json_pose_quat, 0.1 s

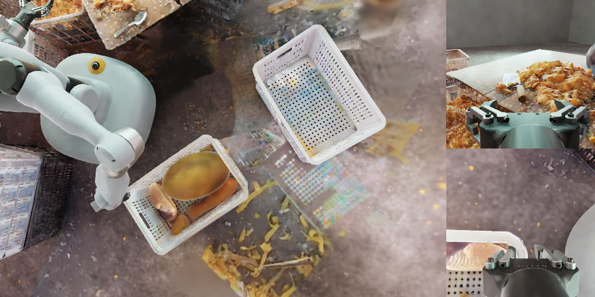R -370 -320 252, -12 25 -96, 64 76 11, 32. L 416 201 438, 95 -15 -28, -15 -99 0, 102. Camera -41 -905 1438, -1 14 -99, 26 -96 -14
{"right": {"position": [-0.370, -0.320, 0.252], "rotation": [0.099, -0.331, -0.933, -0.097], "gripper": 0.032}, "left": {"position": [0.416, 0.201, 0.438], "rotation": [0.048, 0.797, -0.059, 0.599], "gripper": 0.102}}

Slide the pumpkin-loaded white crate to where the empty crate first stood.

{"right": {"position": [-0.396, -0.351, 0.258], "rotation": [0.113, -0.319, -0.939, -0.067], "gripper": 0.030}}
